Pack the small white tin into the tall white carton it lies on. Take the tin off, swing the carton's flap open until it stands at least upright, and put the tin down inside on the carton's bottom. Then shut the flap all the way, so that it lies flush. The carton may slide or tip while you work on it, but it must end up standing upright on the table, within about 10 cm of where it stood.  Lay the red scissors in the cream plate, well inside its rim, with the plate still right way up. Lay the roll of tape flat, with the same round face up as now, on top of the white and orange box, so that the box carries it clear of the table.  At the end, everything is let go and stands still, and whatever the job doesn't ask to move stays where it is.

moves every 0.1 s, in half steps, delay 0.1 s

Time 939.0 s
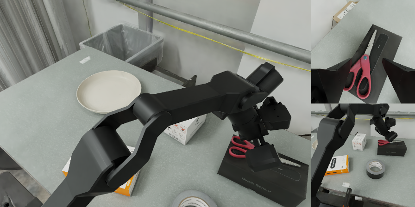C544 R569617329558581497495500400062

R503512501
R508522503
R510528502
R510530504500498500500
R510528504
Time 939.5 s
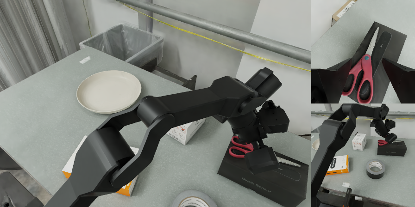C544 R570621330558581497495500400062

R509524505
R505514502500498500460
R503502501500500500460
R500504500498500501460
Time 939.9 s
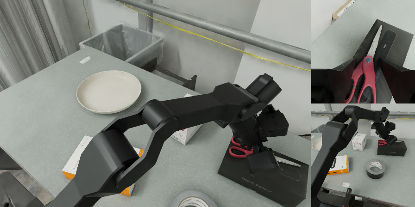C544 R572624330559581498496500400038

R500502500500500500473
R498502501501500502480
R498504501501500502480
R500502500500500500480
